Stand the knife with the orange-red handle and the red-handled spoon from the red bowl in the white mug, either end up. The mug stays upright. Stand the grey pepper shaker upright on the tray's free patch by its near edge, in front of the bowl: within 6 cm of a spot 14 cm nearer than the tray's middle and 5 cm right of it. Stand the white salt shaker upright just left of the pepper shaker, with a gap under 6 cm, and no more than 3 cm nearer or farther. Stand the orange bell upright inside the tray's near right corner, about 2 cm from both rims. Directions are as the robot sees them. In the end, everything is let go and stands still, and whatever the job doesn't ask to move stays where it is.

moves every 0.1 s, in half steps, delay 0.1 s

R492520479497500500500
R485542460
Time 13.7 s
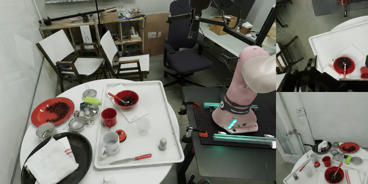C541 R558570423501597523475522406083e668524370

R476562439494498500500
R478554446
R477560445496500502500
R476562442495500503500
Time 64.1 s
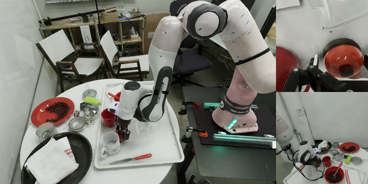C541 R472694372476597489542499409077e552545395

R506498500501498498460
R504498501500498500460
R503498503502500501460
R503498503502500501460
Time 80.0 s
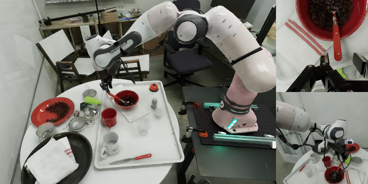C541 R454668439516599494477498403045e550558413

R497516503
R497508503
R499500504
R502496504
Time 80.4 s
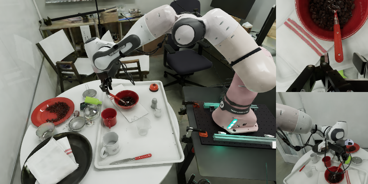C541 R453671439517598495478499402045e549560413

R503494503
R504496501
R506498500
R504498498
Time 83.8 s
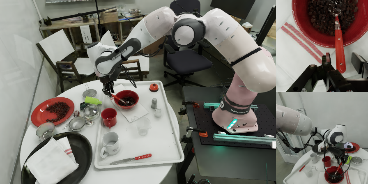C541 R456677439518598496478500403039e549560412

R489516504
R489514504
R489514504
R490514505
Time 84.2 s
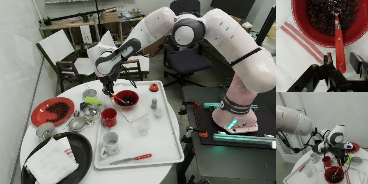C541 R456677439517598496478500402035e549561413

R492510503
R492506503
R493500505
R493498505
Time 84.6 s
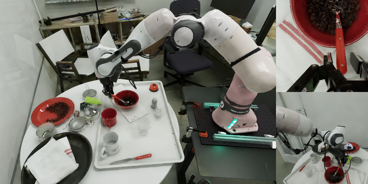C541 R456679439517598496479499402035e549562413

R496498502501500498495
R500498500500500497495
hold
R505498497
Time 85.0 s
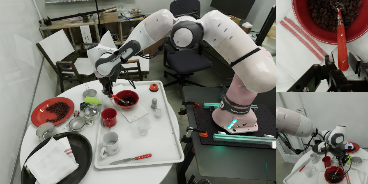C541 R454679440516599496480500402030e548563413

R505498497
R503498497
hold
hold
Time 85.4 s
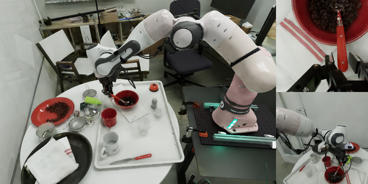C541 R455679439517598496480500402030e548563413

hold
hold
R500500500500500500470
R500500500500500500470
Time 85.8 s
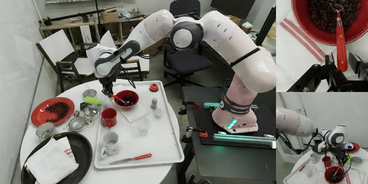C541 R455679439518598496480500402029e548563413

R500500500500500500473
R500500500500500500482
R500500500500500500483
R500500500500500500483
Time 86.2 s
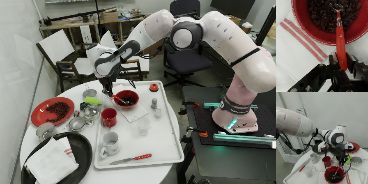C541 R455679439518598496480500402017e548563413

R500500500500500500483
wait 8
R500472500
R500442500
R499416486502500507490
R499396470502500513490
R501386432503500524490
R505384400507502535490
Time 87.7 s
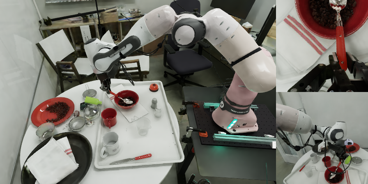C541 R452670438514599497481500402017e550558411

R510390373508504539490
R522396360508506539490
R533412369508506534490
R537426386506506529490
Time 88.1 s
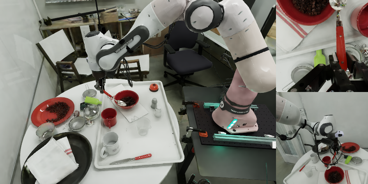C541 R446655422495600501482500402017e557542405

R535438403506506529490
R533454436504506522490
R527458439504506522490
R523458435504506522490
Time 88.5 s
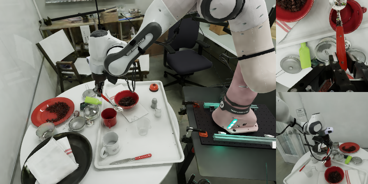C541 R446647407483598503482500402017e563532398

R515454423506506527490
R517460435504506520490
R517458432504506520490
R516458434506506521490
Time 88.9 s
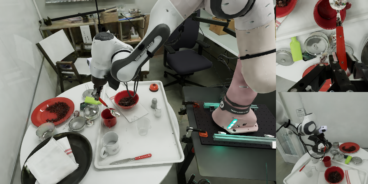C541 R445643396473596505482500402017e566528393

R511454427506506524490
R513462442504506520490
R514462438503506518490
R512460438501506520490
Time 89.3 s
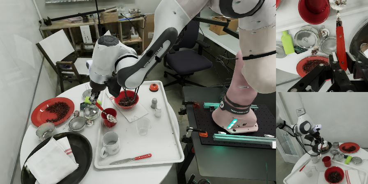C541 R444639385465593508482501402017e569525388

R508456427501506523490
R512462441501506520490
R513464442501504517490
R514464448501504517490
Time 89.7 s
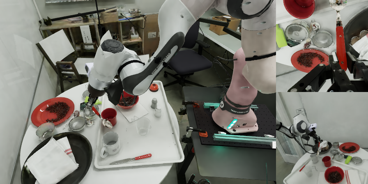C541 R442635374457590510481502402017e570524383

R511464451500504518490
R511468457500504516490
R515472462498504514490
R514474472498504511490
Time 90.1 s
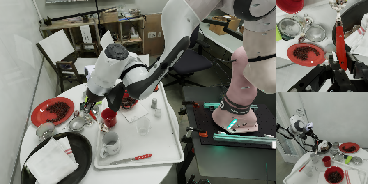C541 R441632366451586512481502402017e571523379

R515480476496504510490
R517486480496504507490
R517490483496504507490
R519492485496504507490
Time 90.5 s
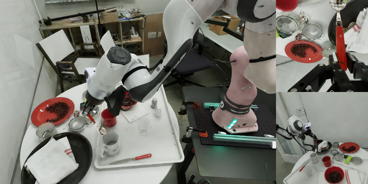C541 R441631362448585513480503402017e572523376

R517494483496504507490
R518494486496502507490
R516494490495502506490
R515494495495502503490
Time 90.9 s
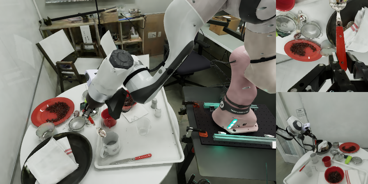C541 R441631359447584513480503402017e572523375

R514494499495502503490
R516494500495502503490
R516494500495502503490
R516494500
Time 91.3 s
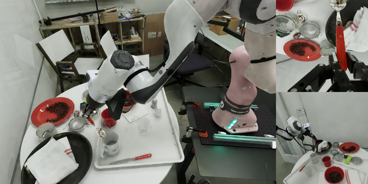C541 R441631359446583513480502402017e572523375

R514492499
R511492499
R506494500
R503496500
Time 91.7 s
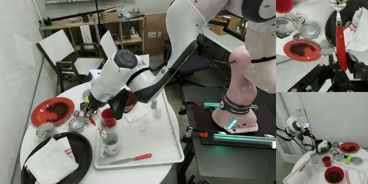C541 R443630359445583512479500402017e574522375

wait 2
R497502500
R496502502
R497502500
R497502500
R497502500
R497502500
R497502500
R497502500
R497502500
R497502500
R497502500
R497502500
R497502500
R498514499
R501526498
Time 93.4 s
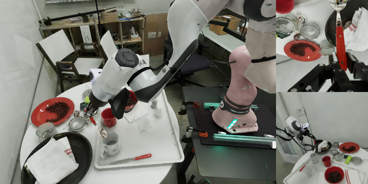C541 R443630359445583512479500402017e574522375

R505542497
R508552494
R514560491
R519564490
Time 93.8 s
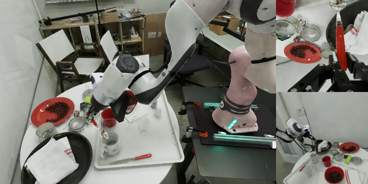C541 R444635359446583513479502402017e572523374

R522566490
R524566491
R517546493
R514542493
